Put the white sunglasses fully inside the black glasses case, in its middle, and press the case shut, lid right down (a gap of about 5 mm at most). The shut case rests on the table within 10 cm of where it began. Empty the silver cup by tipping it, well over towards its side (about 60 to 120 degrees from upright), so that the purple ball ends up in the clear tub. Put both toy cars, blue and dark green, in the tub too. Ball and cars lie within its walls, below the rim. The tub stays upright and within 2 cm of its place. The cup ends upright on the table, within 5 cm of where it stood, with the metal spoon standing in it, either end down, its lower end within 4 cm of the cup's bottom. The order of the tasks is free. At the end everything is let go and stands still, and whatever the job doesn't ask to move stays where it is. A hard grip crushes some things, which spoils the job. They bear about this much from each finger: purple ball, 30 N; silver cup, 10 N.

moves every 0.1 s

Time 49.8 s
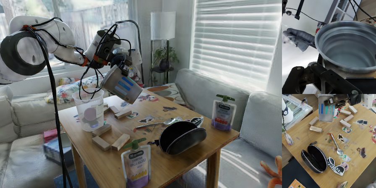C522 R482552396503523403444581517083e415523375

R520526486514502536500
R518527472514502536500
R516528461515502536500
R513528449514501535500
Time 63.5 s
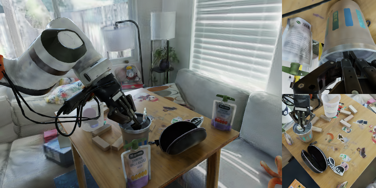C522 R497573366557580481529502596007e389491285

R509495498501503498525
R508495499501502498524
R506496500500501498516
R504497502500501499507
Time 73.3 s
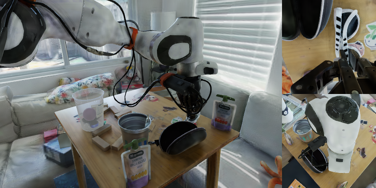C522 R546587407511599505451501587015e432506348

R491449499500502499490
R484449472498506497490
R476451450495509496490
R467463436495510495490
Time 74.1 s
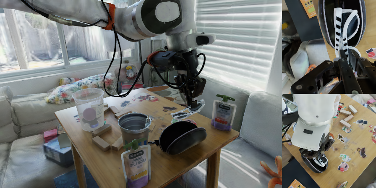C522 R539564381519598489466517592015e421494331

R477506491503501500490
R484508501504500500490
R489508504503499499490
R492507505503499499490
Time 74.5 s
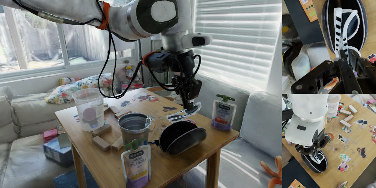C522 R535565379518598489466517593015e418492327

R493505505503499498490
R493504504503499499490
R494502501
R496501500
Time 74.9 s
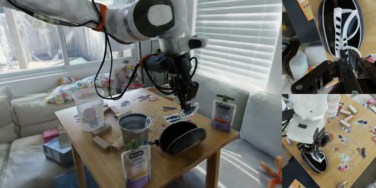C522 R534566380519598491466515593015e417491325

hold
hold
hold
R502500501
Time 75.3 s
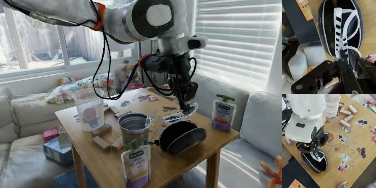C522 R533566380519598492466514593015e417491324

R502500501
R502500501
R502500501
R502500501
R502500500
R503500500
R503500500
R503511499
R504522499
R504533497
R503538495
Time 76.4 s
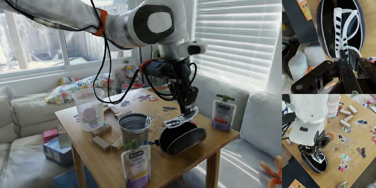C522 R534571380520598491466516593015e417491326

R502534495
R500529495
R500523497
R499520498
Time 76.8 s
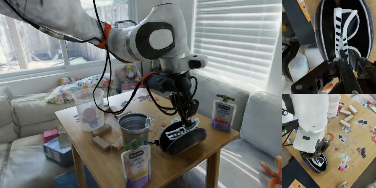C522 R535580378520597490466517592015e419492328

R499517498503501501490
R498513499503501501490
R498512499503501501490
R498512500503500501490
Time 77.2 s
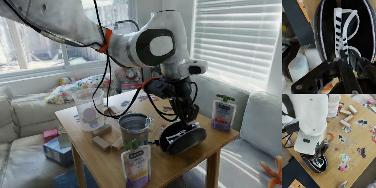C522 R536583378521597489466517592015e419493329

R498512500503500502490
R498513500503500502490
R498511500503500502490
R498508500503500501490
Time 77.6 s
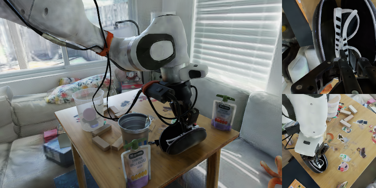C522 R536586377520597489466517593015e419493329

R498505500503500501490
R497504501503500501490
R497503501503500502490
R497503501503500502514
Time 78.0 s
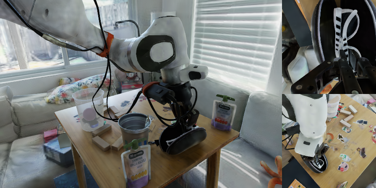C522 R536586378520597490467516593015e420493329

R497502500502500501507
R498501500501499501507
R498500500
R498500501
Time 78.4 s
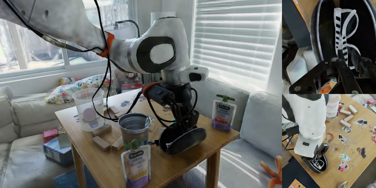C522 R535587378519598491467515593021e420493329

hold
hold
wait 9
R498488501
R498477502
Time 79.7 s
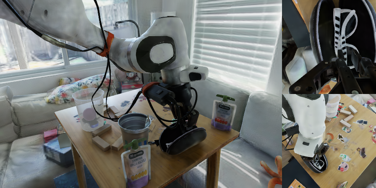C522 R535586378519598492466514593021e419493328

R497468503
R496461502
R496469500499498502519
R497479497498496503519
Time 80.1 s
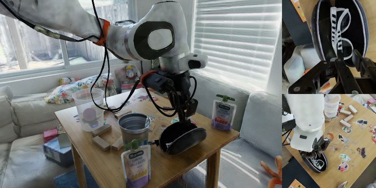C522 R534577379519598495465511593028e418491325

R497489495498493506532
R497495495498491508524
R498497496499490510532
R499497496499489511524
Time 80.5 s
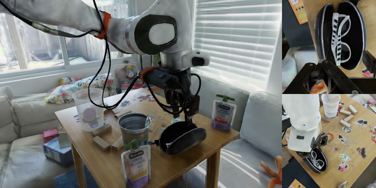C522 R531576378513599497457508590058e418491324

R501497497498489510530
R503498498498489510522
R504500501497493507513
R506501502497496504505
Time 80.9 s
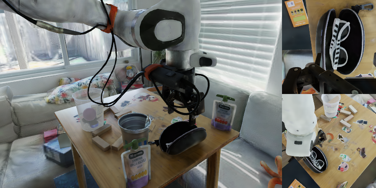C522 R530575376503600500446502584088e419492326

R507501503497499502500
R506501503497500502500
R505500502497500501500
R506500501497500501500
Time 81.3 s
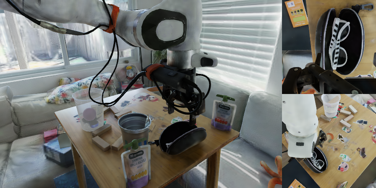C522 R530575377502600499445502583088e420493327

R506500501
R505500501
R503500500
hold
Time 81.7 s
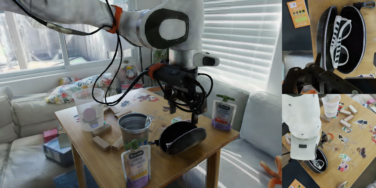C522 R531575377502600497445504583088e422493329

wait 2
R498499499
R498499499
R498499500
R498499500
R498499500
R498499500
R497505500498500499500
R496510499496499497500
R496516499496499497500
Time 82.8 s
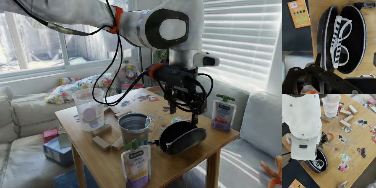C522 R531576377502600496444505583088e422494330

R497519499496499497500
R500516499498500497500
R502514499498501496500
R504513499498501496500
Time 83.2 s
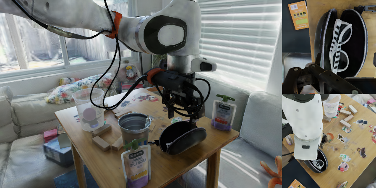C522 R530579377501600494444505582088e421494330

R504513499498501496500
R504514499499501496500
R505515500499501496500
R505514500499501496500
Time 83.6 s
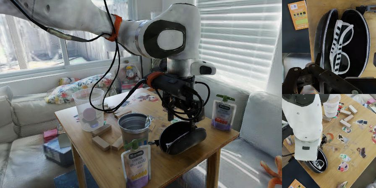C522 R530582377502600494444506582088e421494330

R504512500498501496500
R503512500498501497500
R503512500498501497500
R502511501499501497500
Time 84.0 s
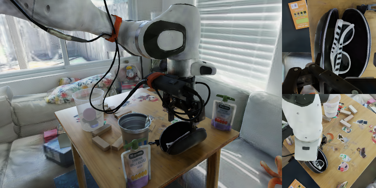C522 R530582376502600494444506582088e421494330

R502511501499501497500
R502511501499501497500
R501510501
R499508503
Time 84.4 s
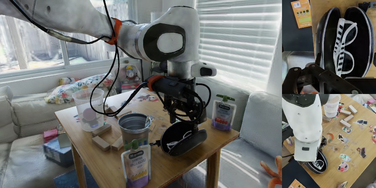C522 R532583375505600493444509583088e421494330

R497507504
R496506505
R495505505
R495505505
R495505505
R495505505
R495505505
R495505505
R495505505
R495503505501500501492
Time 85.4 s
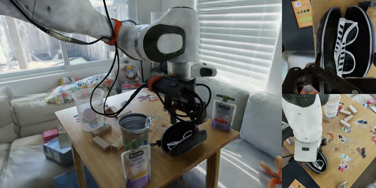C522 R532583375505600493445509583088e421494330

R495501505501500502492
R495500505502500502484
R500500500500500500491
R500500500500500500492
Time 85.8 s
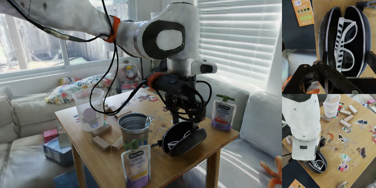C522 R532581375506600494445509583071e421493328

R498509502
R499509502
R499509502
R499508502
R499508502
R499511502
R499513502
R499513502
R499513502
R499512502500500501492
R499510502501500502492
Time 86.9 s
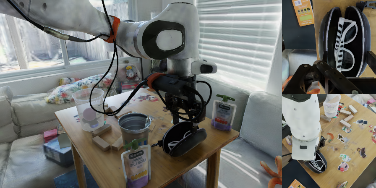C522 R532580375507600494445509583066e421493328

R498510502502500502485
R498511502502500503491
R498511502503500504485
R498513503503500505492
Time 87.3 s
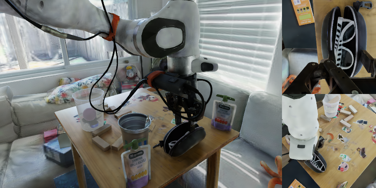C522 R533579375507600496445507583049e420493327

R498513503502499504494
R497515503501499504500
R497515504501499504500
R497515504500499504500
R497515504500499504500
R497515504500499504500
R497515504500499504500
R497515504500499504500
R497515504500499504500
R497515504500499504500
R497515504500499504500
R497515504500499504500
R497515504500499504500
R499512503501493506500
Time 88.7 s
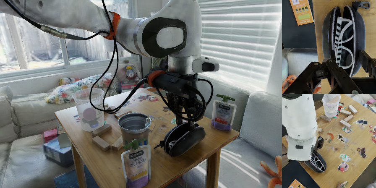C522 R533579374507600497445506583046e420493327

R501508502501488507500
R501508502500489507540
R501509503500493506540
R501508504499496505539
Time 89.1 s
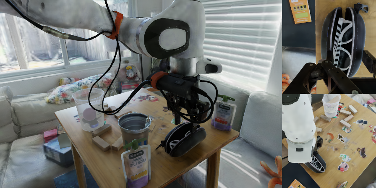C522 R533579374504600499439504579058e421493327

R501506504499497504530
R501503503499498504522
R502499502500498503513
R503495501500499502505
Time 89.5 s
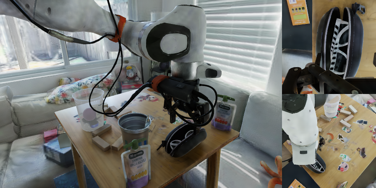C522 R532583375501600498437502578088e423494330

R503493500
R502493499
R500495500
R500498500
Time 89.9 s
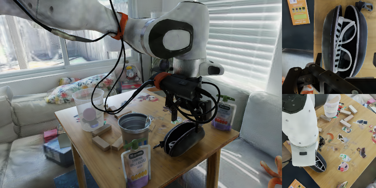C522 R533581375501600498437502577088e423494330

hold
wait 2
R499507499
R499514499
R499514499
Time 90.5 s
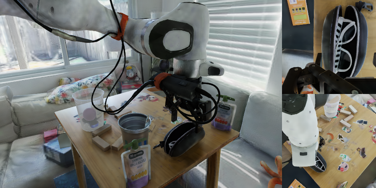C522 R533582375500600497437502578088e424495331

R499517500
R501516500
R502516501
R502515501
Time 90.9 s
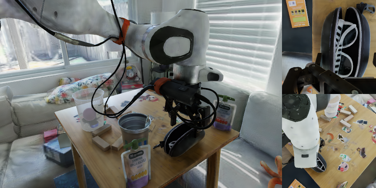C522 R532585375498600496437502578088e424495332

R502512501
R502511501502500498500
R502512501502500498500
R502513501502500497500
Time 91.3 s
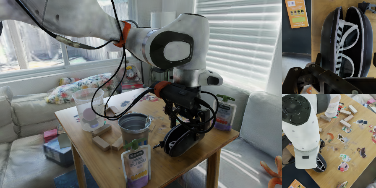C522 R532588375498600497437502578088e425495332

R502511501501499497500
R502509501501499497500
R502506501
R502505500
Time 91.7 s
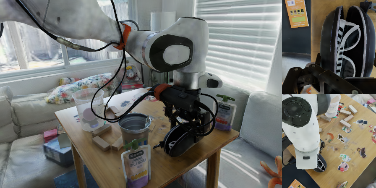C522 R532589375499600497437502578088e425496333

R502504500
R502504500502500498461
R501503500501500498461
R499502500501500499464
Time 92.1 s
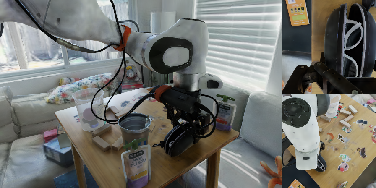C522 R533590375500600497437502578076e425496333

R498501500501500500473
R497503499500500500481
R497505499500500501484
R497506499499500501486
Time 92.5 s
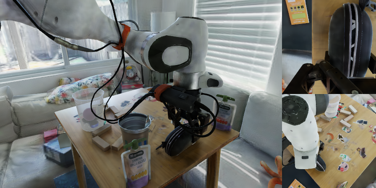C522 R534589375501600499437502578063e424495332

R497506499499500501486
R497506499499500501486
R497506499
R497506499
R497506499
R497506499
R497506499
R497506499
R497506499
R497506499
R497506499
R497506499
R497506499
R497506499
R497506499
R497506499
R497506499
R497506499
R497506499
R495505501494500497490
R494505503490500493490
R492504505485500489490
R492504506483501487490
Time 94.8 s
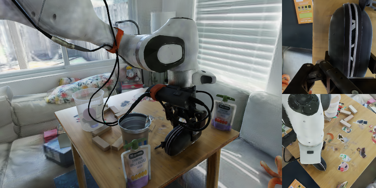C522 R533589376509599490436513576063e422494332

R491504506483501487490
R491504506484502487490
R491505506484503487490
R491505506484503487490
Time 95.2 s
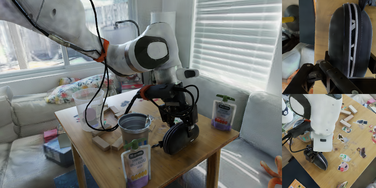C522 R532589378522594473439535571063e420494333

R492505504489503491490
R494505502494503495490
R495505501497503498517
R496504500499504499517
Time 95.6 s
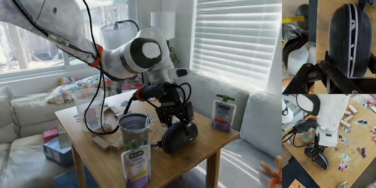C522 R531590378527590467441543568067e419494334

R496505500499504499517
R499501501499503498509
R504495501499502498500
R506493500
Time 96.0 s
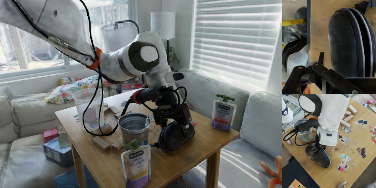C522 R528592379526590466442543569080e418494335

R507492499
R507493498
R505494498
R503497498
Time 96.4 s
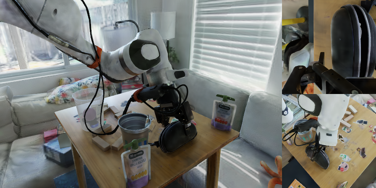C522 R530590379528590466443544570080e418494335

hold
hold
hold
hold
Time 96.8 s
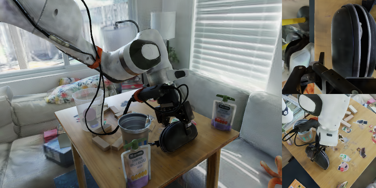C522 R530591379528590466443544569080e419494335

hold
hold
hold
R497491503500500500508
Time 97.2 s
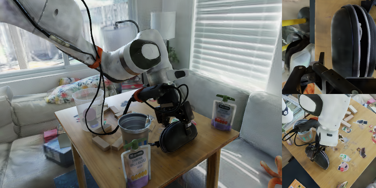C522 R530590378527590465443545569081e419494335

R494483506500500500508
R492474509502500501506
R490468511503500502500
R491458508509500506500
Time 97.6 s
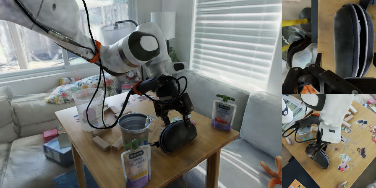C522 R530584380527589464444545569088e418494334

R491451507514500510500
R492445505518499514500
R494442503520499516500
R495450502518498514500
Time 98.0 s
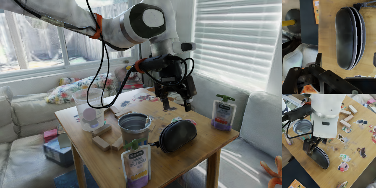C522 R528568381516596477441528575088e418493330

R496460503516498512500
R497477505511498508500
R497490506507498505500
R498498506504498503500
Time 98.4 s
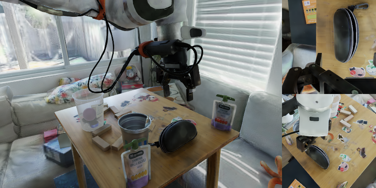C522 R528560381510599486439517577088e418492328

R498501506503498502500
R499502505503498502500
R499501505503499502500
R500501504
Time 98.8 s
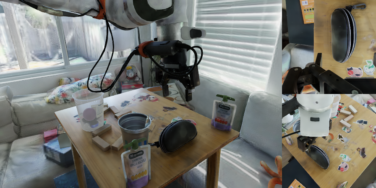C522 R527560382508599488438515577088e418492328

R501500502
hold
hold
hold
